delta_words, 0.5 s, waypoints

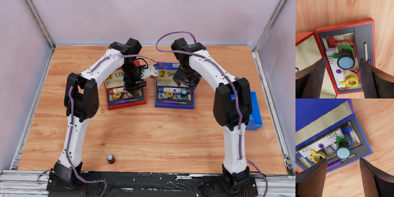R 155 840 587, 20 94 27, 83 -2 -55, 55. L -80 869 607, 34 94 0, -2 0 -100, 56. Camera 942, -2 85 53, 100 2 0

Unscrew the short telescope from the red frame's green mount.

R right 0 open 1 L left 1 down 8 near 5 tipaway 0 open 1
